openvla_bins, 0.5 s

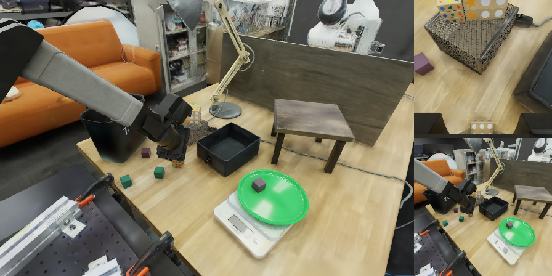R -94 71 666, 14 25 96, 98 12 -18, 26. Camera 473, 0 -81 -59

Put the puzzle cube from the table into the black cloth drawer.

138 80 82 136 140 129 0
